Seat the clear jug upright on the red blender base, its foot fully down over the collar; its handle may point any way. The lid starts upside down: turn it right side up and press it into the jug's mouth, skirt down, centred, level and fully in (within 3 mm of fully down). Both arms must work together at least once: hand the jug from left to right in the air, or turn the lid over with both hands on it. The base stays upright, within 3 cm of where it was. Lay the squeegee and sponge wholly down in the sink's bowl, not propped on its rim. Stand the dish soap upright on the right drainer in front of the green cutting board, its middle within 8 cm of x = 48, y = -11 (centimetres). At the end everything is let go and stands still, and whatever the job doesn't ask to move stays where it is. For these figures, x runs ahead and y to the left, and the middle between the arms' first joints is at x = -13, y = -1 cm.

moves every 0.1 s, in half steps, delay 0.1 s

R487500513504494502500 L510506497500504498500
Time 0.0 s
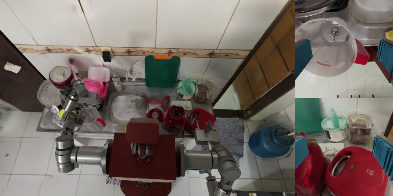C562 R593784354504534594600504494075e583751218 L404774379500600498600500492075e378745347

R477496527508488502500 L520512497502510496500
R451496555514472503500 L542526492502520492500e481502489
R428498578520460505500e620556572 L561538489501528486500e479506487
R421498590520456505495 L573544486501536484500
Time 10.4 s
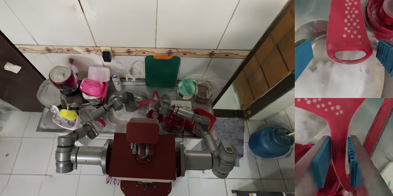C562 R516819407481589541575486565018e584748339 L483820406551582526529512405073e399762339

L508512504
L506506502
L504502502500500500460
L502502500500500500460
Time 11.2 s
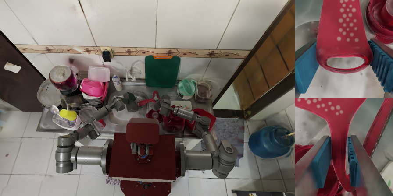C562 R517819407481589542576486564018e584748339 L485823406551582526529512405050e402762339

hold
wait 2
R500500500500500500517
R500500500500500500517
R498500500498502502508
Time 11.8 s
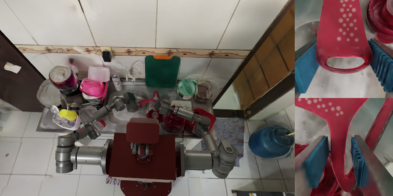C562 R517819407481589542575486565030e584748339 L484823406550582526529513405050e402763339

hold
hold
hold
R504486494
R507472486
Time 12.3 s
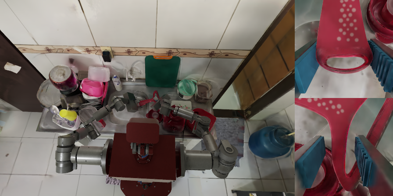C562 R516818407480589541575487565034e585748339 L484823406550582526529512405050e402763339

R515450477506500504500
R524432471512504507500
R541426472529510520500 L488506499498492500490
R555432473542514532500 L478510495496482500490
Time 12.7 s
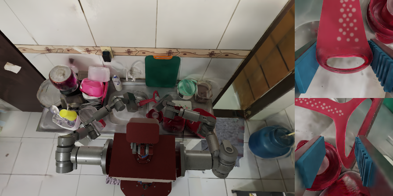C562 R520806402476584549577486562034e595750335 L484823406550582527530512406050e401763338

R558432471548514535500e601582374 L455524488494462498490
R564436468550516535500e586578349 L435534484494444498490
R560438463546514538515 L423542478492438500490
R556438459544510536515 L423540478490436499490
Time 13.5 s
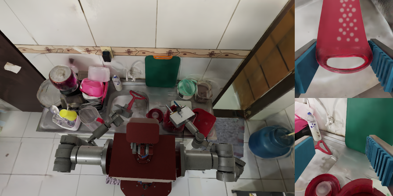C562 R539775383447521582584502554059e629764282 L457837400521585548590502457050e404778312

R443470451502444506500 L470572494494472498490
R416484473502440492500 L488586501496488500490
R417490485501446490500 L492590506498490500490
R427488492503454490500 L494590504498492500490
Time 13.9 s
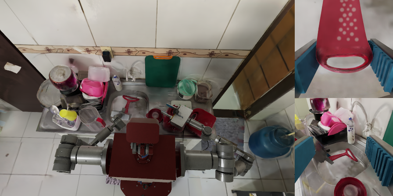C562 R525769373417518554555503583059e638755289 L451854399512587548597500476050e408779308

R452492495502468494500 L496578508500492500490e509492526
R472494498502480496500 L496568508500494500490e508490532
R486498497500490498500 L498542506
R496498500 L498522504500498500490
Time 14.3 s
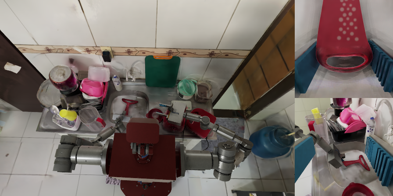C562 R517769372409521536537500593059e637750304 L449870400509587548598500481050e411778312

L500510502500498500517
L500504500500500500517
L500502500500500500511
Le492498506
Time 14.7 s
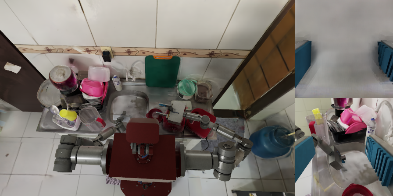C562 R516768372409521535536500593059e637750305 L450872400509587548598500482067e412777314

Le490500507
hold
hold
hold
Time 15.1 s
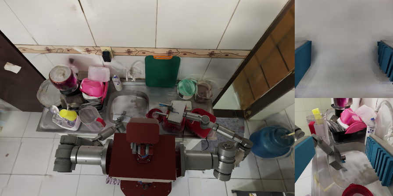C562 R516768372409521535536500593059e637750305 L450872401509587548598500482067e411777314

L500486498
L502474498500502500500
L504448494502506500500
L506422492502506500500
L508410492500508500500
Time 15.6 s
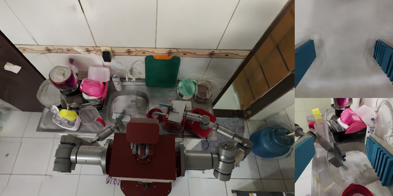C562 R516768372409521535536500593059e637750305 L451862401510586549598500479067e408778312

L505410490500510500500e462500502
L501404490500510502493
L497404490498512504493
L475402487491526511491
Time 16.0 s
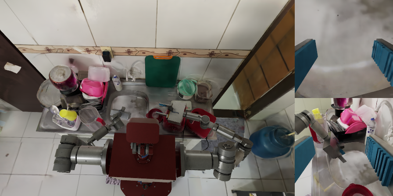C562 R516768372409521535536500593059e637750305 L451842398513587548596501472062e400778313

L451398485483538517492
L443396483479540519491
L439398483479540521493
L439394487479540521491
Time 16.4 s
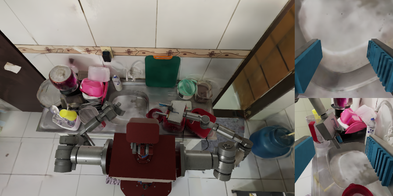C562 R516768372409521535536500593059e637750305 L441820395513594533584508446051e391770326

L439394487479540521492
L435398484481542517494
L431404486485544515500e455420557
L421422484488546507500
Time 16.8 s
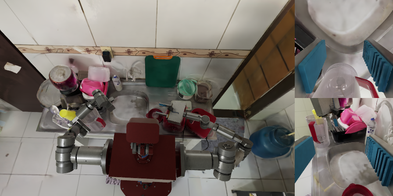C562 R516768372409521535536500593059e637750305 L427798392507599515560508421042e382755341

L413436483490548499500
L397454484495548490500
L389468480497550482500
L395478482497544480500
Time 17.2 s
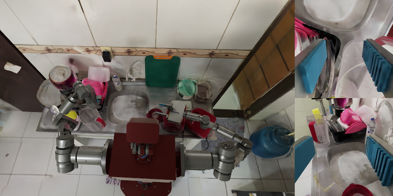C562 R516768372409521535536500593059e637750305 L407785389515599507525503403041e366743341

L409484485497536482500
L439490489499526488500
L464494492500514492500
L484498495498506496500
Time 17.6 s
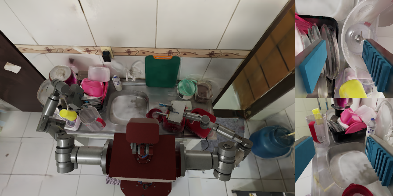C562 R516768372409521535536500593059e637750305 L391782386527596500500500400041e353738333

L496502498
hold
hold
hold
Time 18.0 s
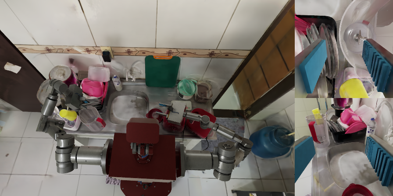C562 R516768372409521535536500593059e637750305 L389782385528596499498500400041e352737332

L502508498
L506516500
L510532501
L514544501
L514542499
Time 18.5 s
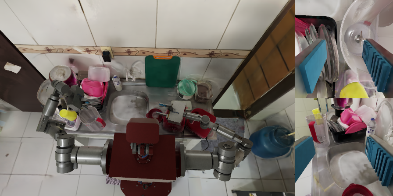C562 R516768372409521535536500593059e637750305 L391786386528596499498500400041e353739332

L512538499
L510532499
L508524498
L504516498
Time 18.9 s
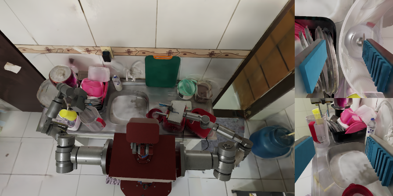C562 R516768372409521535536500593059e637750305 L394794386528596499498500400041e354743330

L502508500
L500504500500500500460
L500504500500500500460
L500502500500500500483
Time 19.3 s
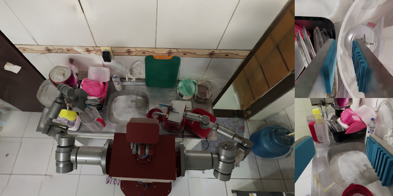C562 R516768372409521535536500593059e637750305 L394796386528596500498500400012e355744330

L500500498500502500494
L500500498500502500494
L500502500500500500494
L502492498
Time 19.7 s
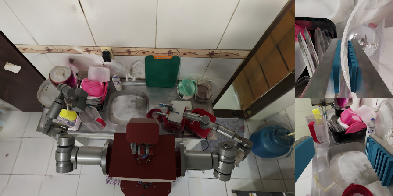C562 R516768372409521535536500593059e637750305 L394796386529596500498500400007e355744330

L502480496
L514466497
L526454497
L568462504498500502494
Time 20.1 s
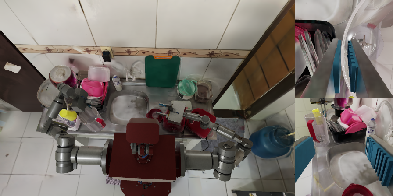C562 R516768372409521535536500593059e637750305 L396791385528596499498500400007e356743332

L607472512
L625474515496500502494
L625474517
L627474515498502502494
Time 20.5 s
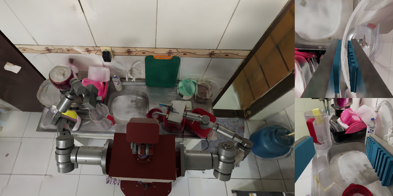C562 R516768372409521535536500593059e637750305 L418785388527596497499497400007e368742343

L629472517498500502494
L625472519
L629470519
L625472519502500498494
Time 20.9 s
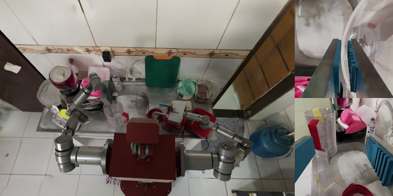C562 R516768372409521535536500593059e637750305 L445780391525597495499495400007e389738355

L625470521504498498494
L617470522
L609472518504498498494
L589476515
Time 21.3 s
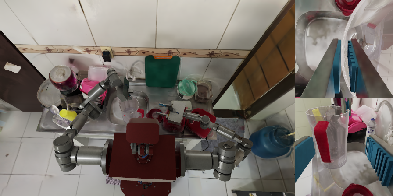C562 R516768372409521535536500593059e637750305 L471774396526597498500498400007e409730360

L571482512
L546488507
L526492505502500500494
L512496501
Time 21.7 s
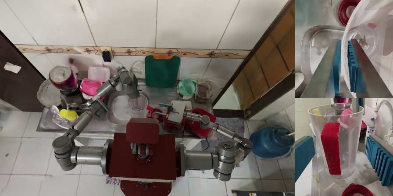C562 R516768372409521535536500593059e637750305 L484771398526596499500499400007e420723361

hold
hold
hold
R490504501500502500500
R480508499
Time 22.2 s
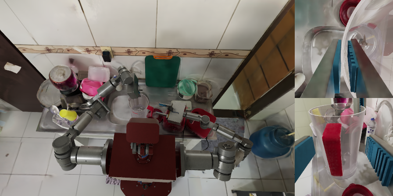C562 R516768372409521535536500593059e637750306 L485770398526596500500500400007e421723361

R464512498502504500500
R452518499502506500500
R454514503
R460510508502502500500
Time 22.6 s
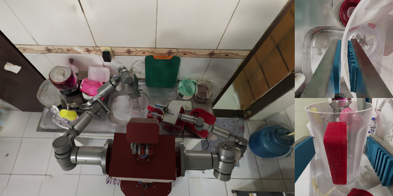C562 R508772372410521538539500592059e632753309 L485770398526596500501500400007e421723361

R470508510
R474504507
R482502507
R492502502
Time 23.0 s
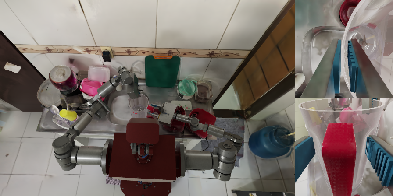C562 R502773374410521539540499592059e628755313 L485770398526596500501500400007e421723361

R496500502500500500460
R496500502500500500460
R498500500500500500463
R500500500500500500474
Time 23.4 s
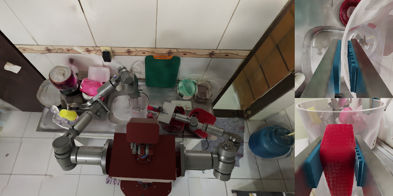C562 R501773374410521539540499592026e627755313 L485770398526596500501499400007e421723361

R500500500500500500475
R500500500500500500475
L500500500500500500524
L500500500500500500524
L500500500500500500510
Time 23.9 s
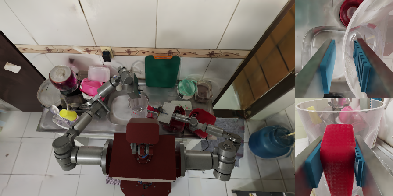C562 R501774374411522539540499592026e626755313 L485770398526596500501500400025e421723361

hold
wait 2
L494480500
L490462501
L482442501
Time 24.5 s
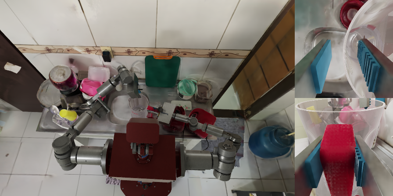C562 R501774374411522539540499592026e626755313 L485767398527596500501500400030e421721361

L474430499
L468456502
L466484504
R524492499 L464496502
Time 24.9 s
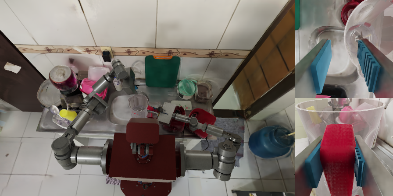C562 R501774374411522539540499592026e627755313 L480756399528596501501500400030e418716363

R548484497 L464500502
R576466500 L468508500500498496525
R598448501 L474512497502498492525
R598434505498498500490 L497542488503496476526
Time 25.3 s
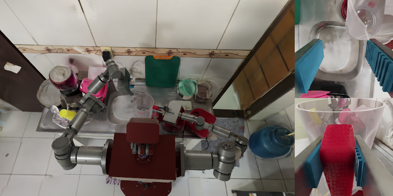C562 R513768373410521539539499592026e635750308 L473757399530596501501501400051e411721362

R593422507 L519570479502492462519
R593420509 L540590470501490452506
R591424507500498500490 L556596467503490446500
R593442507 L570596464503490446500
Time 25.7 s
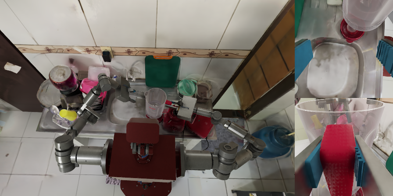C562 R532752375409521537538500593026e647737300 L479771394557582505507502400073e402745352

R592462501 L580588466501490450500
R594486499500498498490 L575576472502492460500
R596500497 L563564475500494468500
R586504497 L543540484501496476500
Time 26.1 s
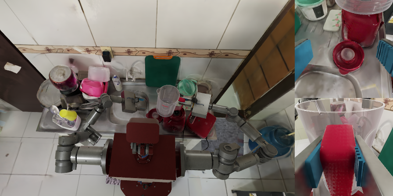C562 R552745375409521535536500593026e653730291 L495788388581558512513501401073e401769331

R578502496e506496470 L526522493499496486500
R564500496498498500490e503500480 L512514493
R550500495 L504502498
R532500498
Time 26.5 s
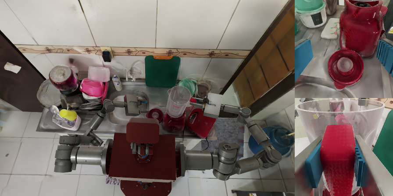C562 R568745374409522534535501594026e655728285 L500792386585550513515500401073e403773324

R520500499
R510500499
hold
hold
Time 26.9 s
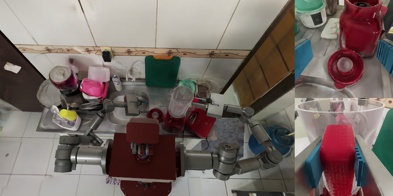C562 R572745373409522534535501594026e655727284 L500792386585550513515500401073e403773323

hold
R500506500 L502508500500496502500
R502512498 L504516500498494504500
R502520498 L510532495495486510500
R502524498 L514546495493478514500
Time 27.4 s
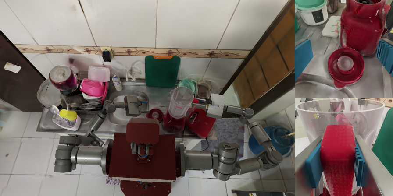C562 R572747373409522534535501594026e655727284 L500795387583553516520499402074e405774321

R502528498 L520562493491472519500
R500530498 L520574493489466523500
R498530500 L522576493489464525500e552506465
R498530500 L522576493489464525500e549500477
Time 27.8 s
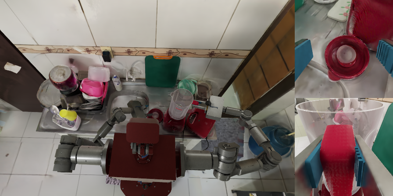C562 R573753373409522534535501594026e654729283 L504809385569566530543496410074e417777312

R500528500 L524566491491470523500
R500528500 L518564493491472523500
R500524500 L518550493493476516500e534488506
R500518498 L512540495495482514500e513490523
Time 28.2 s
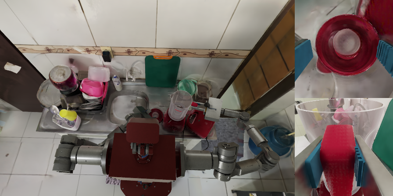C562 R573759373409522535536501593026e654731284 L509824383549579538563498423074e428776308

R500512498 L508528498497490510500
R500508500 L508514500498494504500
R500504500 L502506500e495498514
Le489500517
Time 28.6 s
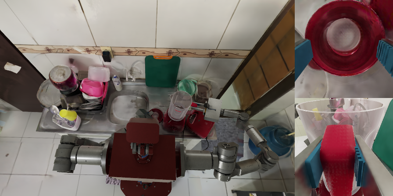C562 R572760373409521534535500594026e653732284 L510829383541583539569500428074e431774310

hold
hold
hold
R500502500502500498525 L504508502
R500500500502500500525 L508514506
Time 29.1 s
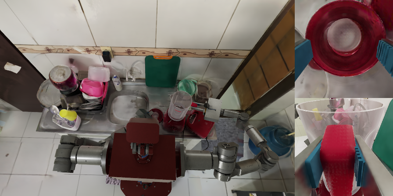C562 R572760373409521534535500594031e653732284 L510830383541583539569500428074e430774313

R506498498500500500514 L515526513
R514498493 L519536517e502484536
R529492488 L519534517e500484540
R545490485 L515528517
